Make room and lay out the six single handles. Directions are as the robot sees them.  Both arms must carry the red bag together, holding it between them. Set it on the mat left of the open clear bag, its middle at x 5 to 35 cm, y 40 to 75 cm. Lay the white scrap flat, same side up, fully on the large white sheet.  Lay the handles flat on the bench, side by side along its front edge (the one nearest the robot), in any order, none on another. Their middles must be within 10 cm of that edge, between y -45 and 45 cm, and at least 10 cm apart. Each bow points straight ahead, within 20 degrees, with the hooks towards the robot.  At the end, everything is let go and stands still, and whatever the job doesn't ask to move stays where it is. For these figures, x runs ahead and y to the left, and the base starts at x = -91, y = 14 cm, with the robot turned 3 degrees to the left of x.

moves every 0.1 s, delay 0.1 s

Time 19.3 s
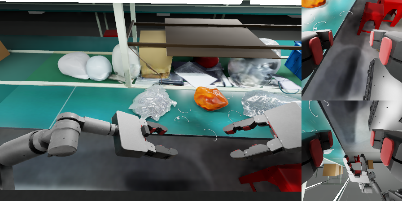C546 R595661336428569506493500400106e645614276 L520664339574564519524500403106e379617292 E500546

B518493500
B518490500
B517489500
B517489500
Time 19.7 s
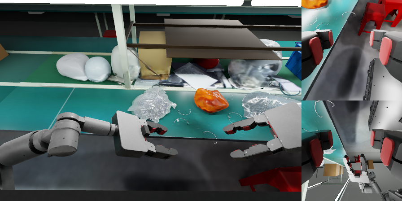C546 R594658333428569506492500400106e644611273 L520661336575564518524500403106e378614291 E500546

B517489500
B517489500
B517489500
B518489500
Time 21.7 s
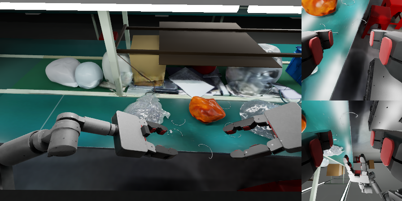C546 R596659331428569506492500400106e646612271 L522662334575564518523500403106e380615289 E500546

B517489500
B518489500
B518489500
B518489500
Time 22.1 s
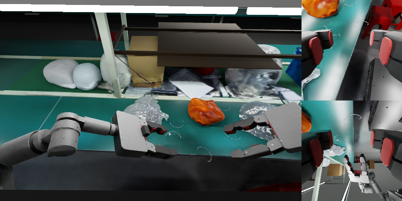C545 R599654337428569504495500400106e650607278 L524657339574564520526500403106e383610290 E500546

B518489500
B517489500
B517489500
B517489500
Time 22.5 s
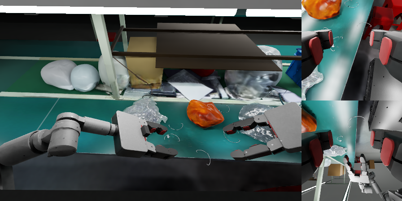C547 R598661331428569506493500400106e647614271 L523664333574564519524500403106e381617287 E500546

B517489500
B517489500
B517490500
B517490500
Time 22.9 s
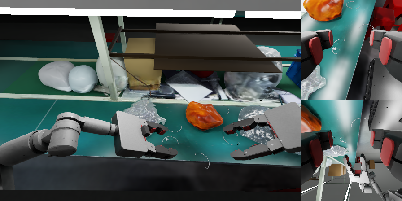C546 R596658333428569506492500400106e646611273 L522661336575564518524500403106e380614290 E500546

B518490500
B518489500
B518489500
B517489500
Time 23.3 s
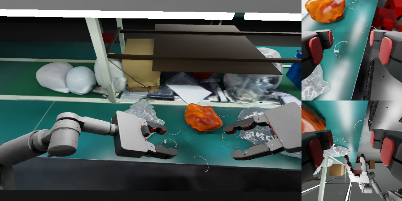C546 R601657332428569506493500400106e650610272 L526660334574564519524500403106e384613288 E500546

B517489500
B517489500
B517489500
B517489500
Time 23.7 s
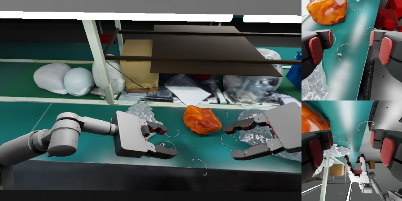C546 R596656334428569506492500400106e646609274 L522659337575564518524500403106e380612292 E500546

B517489500
B517489500
B517489500
B518489500
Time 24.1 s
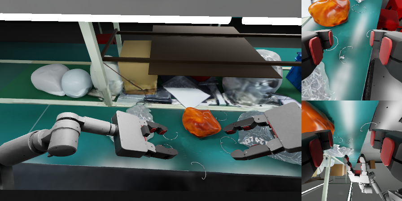C546 R597657332428569506492500400106e646610272 L522660335575564518524500403106e380613290 E500546

B518489500
B518489500
B518489500
B517489500
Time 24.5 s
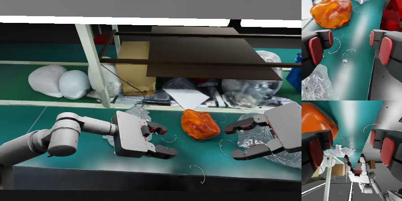C547 R597660333428569506493500400106e647613273 L522663335574564519524500403106e380616289 E500546

B517489500
B517489500
B517489500
B517489500
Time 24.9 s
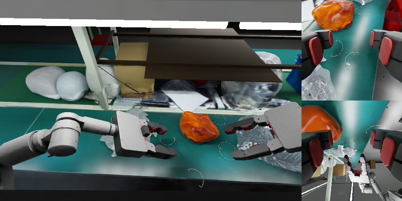C547 R595659332428569506492500400106e644612272 L520662336575564518524500403106e378615290 E500546

B517489500
B517489500
B518490500
B518490501
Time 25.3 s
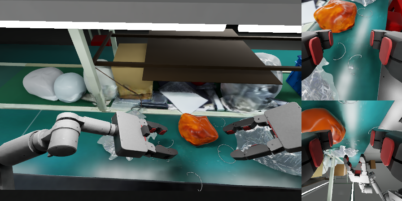C546 R594658331428569506491500400106e643611270 L520661334575564518523500403106e377614290 E500546

B518489500
B518489500
B517489500
B517489500
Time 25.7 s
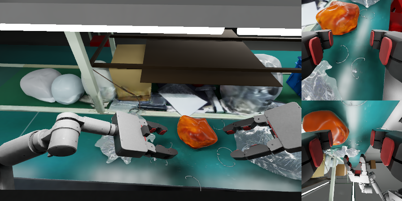C546 R599657334428569507491500400106e647610273 L524660338575564517522500403106e381613294 E500546

B517489500
B517489500
B517489500
B517489500
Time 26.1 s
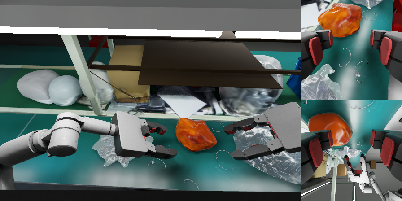C546 R596659330428569505493500400106e646612270 L521662332574564519524500403106e379615285 E500546

B518489500
B518489500
B518489500
B517489500
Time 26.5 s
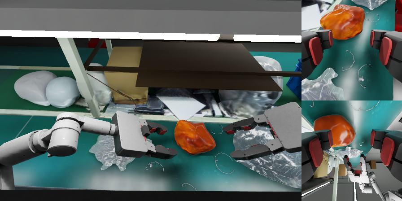C546 R594657335428569506492500400106e644610274 L520660338575564518524500403106e377613292 E500546

B517489500
B517489500
B517489500
B513492500
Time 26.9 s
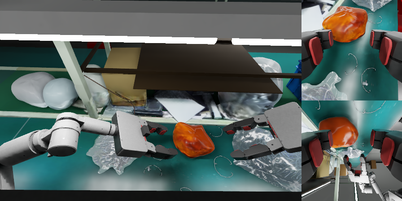C546 R601656334428569505493500400106e650610273 L526660336574564519524500403106e384612289 E500546

B509495500
B505497500
hold
hold
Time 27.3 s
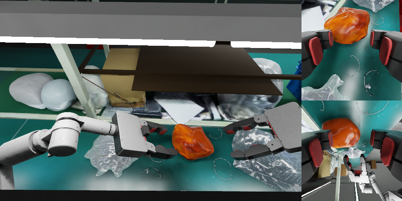C546 R594657328428569506492500400106e643610268 L519660331575564518524500403106e377612286 E500546

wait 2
R497510508 L503508509500501500500
R495520516500501499500 L506516518500502500500
R491536525500503499500 L510529528500503500500e522505501
R488547531500504500500 L515537536500504500500e532506502
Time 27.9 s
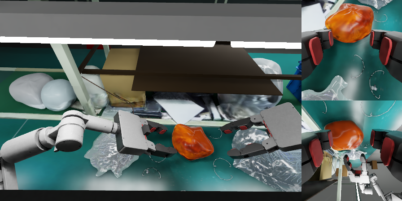C546 R592665335428569508490500401106e641611269 L521667339575564517521502402106e380612286 E500546

R487547521 L515540523
R487542511 L515536509
R491529504 L511525502e521513488
R495517501 L506516500e518513487
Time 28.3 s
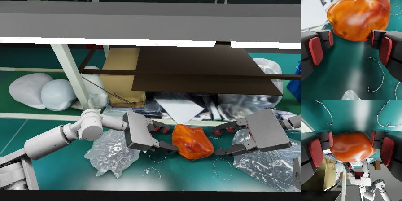C546 R587682340428569509488499401106e637613270 L525683345574565515519500402106e389615285 E500546

R497507500 L504507499
R499502500 L502502499
hold
hold
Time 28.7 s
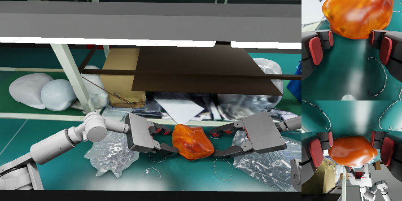C546 R586684340428569509488500401106e636614269 L527684345575565515519500402106e392618283 E500546

hold
R500501500 L500501500
R500503500 L500502500
R500503500 L500503500
R500500500 L500500500
R500500500 L500500500
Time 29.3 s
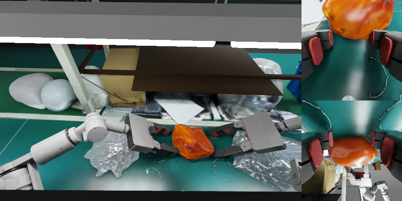C546 R586684341428569509488500401106e636614269 L527684345575564515519500402106e392618282 E500546

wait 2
R499498500 L501499500
R498497500 L502497500
R497498500 L502498499
R496499500 L503499499e509505494
R496499500 L504500499e511506493
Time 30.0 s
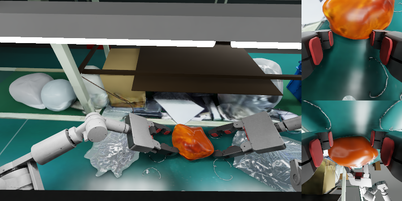C546 R586684341428569509488500401106e635614269 L527684346575565515519501402106e393619282 E500546

R496499500 L505499499
R496499501 L504498500
R495499501 L504499499
R495498501 L505499500
